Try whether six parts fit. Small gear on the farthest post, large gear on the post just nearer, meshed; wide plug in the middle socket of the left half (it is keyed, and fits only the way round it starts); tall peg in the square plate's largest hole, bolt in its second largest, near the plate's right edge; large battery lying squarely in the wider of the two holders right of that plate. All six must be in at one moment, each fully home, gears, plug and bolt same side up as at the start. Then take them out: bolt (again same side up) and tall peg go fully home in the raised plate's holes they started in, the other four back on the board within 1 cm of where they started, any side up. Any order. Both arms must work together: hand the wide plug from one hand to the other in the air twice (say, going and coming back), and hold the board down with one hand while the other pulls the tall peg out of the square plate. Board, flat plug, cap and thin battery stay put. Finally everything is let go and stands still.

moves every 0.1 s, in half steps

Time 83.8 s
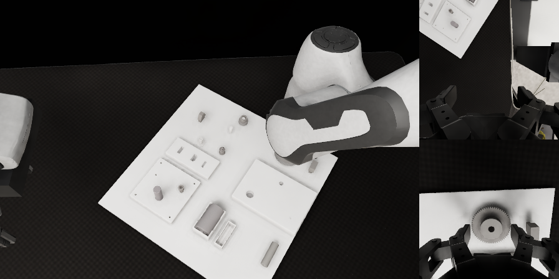C560 R543687351499600499581501442058e570547268 L438616292501600500502500400085e439533173

R506502505
R506502503
R506502503
R504502502
R504502500
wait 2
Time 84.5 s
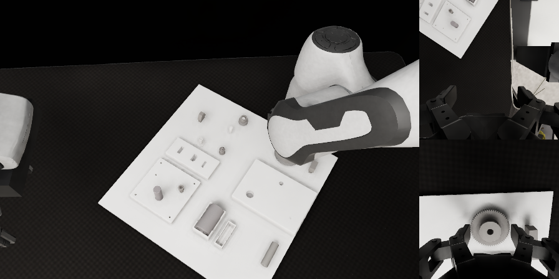C560 R544687351499600500582500442058e570547268 L438616292501600500502500400085e439533173

hold
hold
hold
hold
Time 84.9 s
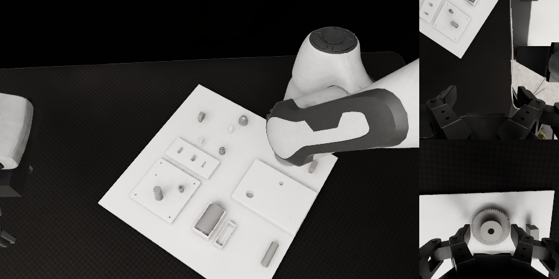C560 R544687351500600500582500442058e570547268 L438616292501600500502500400085e439533173

hold
R502500500502500500460
R500500500502500500460
R500500498500500500460
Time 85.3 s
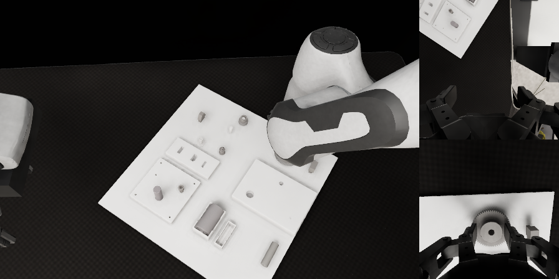C560 R544687352500600501581500442036e570547268 L438616292501600500502500400085e439533173

R500500496500500500460
R500500496500500500469
R500500496500500500469
R500500496500500500469
R500500496
R500500496
R500500496
R500500496
R500492496
R500482496
R494472499
R488462501
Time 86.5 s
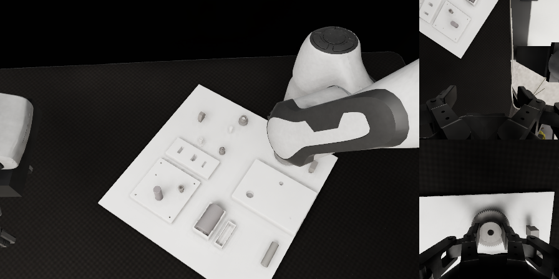C560 R544687352500600501581501442031e569547268 L438616292501600500502500400085e439533173

R462452512
R439444523
R441448524
R430452530
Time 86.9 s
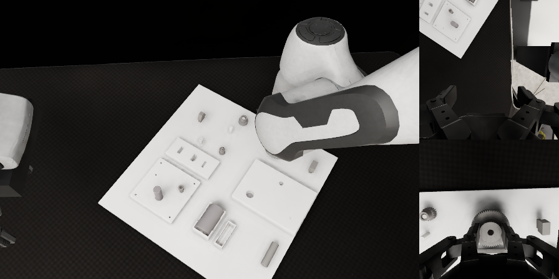C560 R537683354500600502582501443031e567546267 L438616292501600500502500400085e439533173

R426458536
R417462541
R436472535494502501490
R434482537494502503490
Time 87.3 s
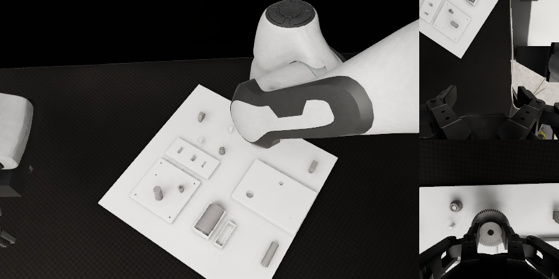C560 R527678358502600503582500443031e563546268 L438616292501600500502500400085e439533173

R437492537494502503490
R437498537493502505490
R440498536493502505490
R448498530494502503490
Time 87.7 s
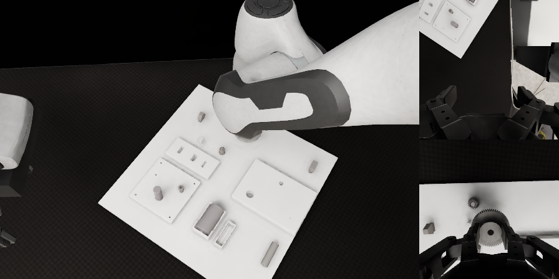C560 R520677362501600503582500443031e560549270 L438616292501600500502500400085e439533173

R457498527494502503490
R463500524496502504490
R469500523496502504490
R474502519496502504490
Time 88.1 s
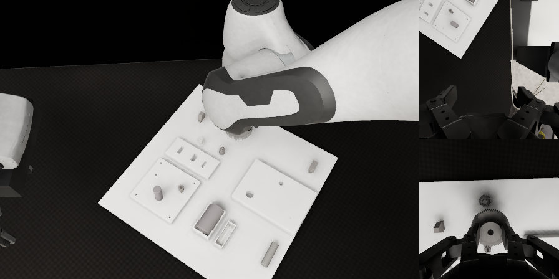C560 R515678363501600502582501443031e559551273 L438616292501600500502500400085e439533173

R474502519
R476502519
R476500519
R482498516
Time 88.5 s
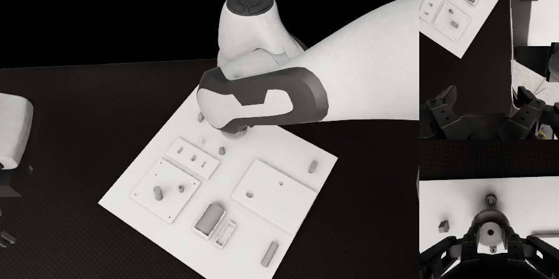C560 R513680364500600502582502442031e558553274 L438616292501600500502500400085e439533173

R488494515
R492492513
R495492511
R495492511
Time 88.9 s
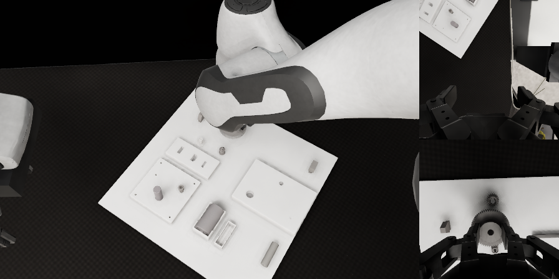C560 R513679365500600502582501442031e558554274 L438616292501600500502500400085e439533173

R493494509
R491496507
R492500501
R492502499
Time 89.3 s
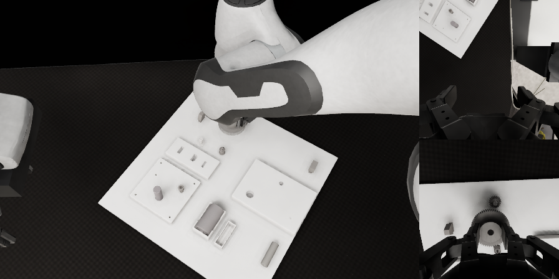C560 R512679367500600501581500442031e557554275 L438616292501600500502500400085e439533173

R496500498
R498500498
hold
hold
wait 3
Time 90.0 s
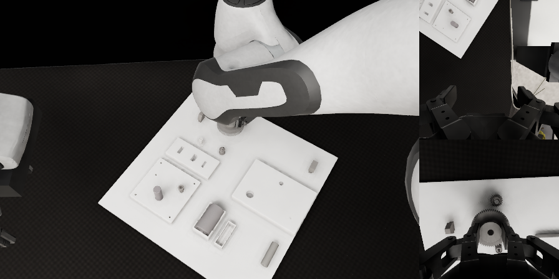C560 R511679366500600500581501442031e557555275 L438616292501600500502500400085e439533173

hold
hold
hold
hold
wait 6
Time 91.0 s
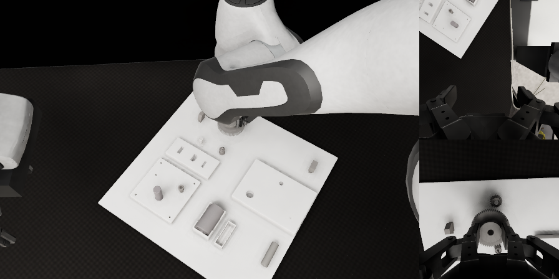C560 R512679367499600500581501442031e557555275 L438616292501600500502500400085e439533173

hold
R500504498
R502510500
R502512500
R502518500
R502524500
R502526500
R502526502
R502524504
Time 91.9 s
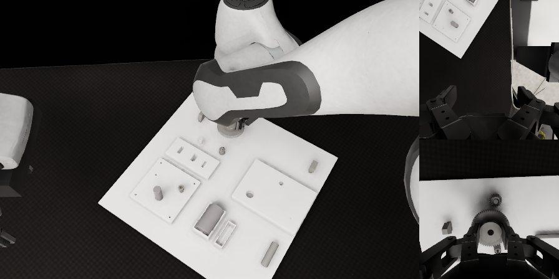C560 R511681366499600499581500442031e557555276 L438616292501600500502500400085e439533173

R501522506
R501520508
R503518508
R503516510
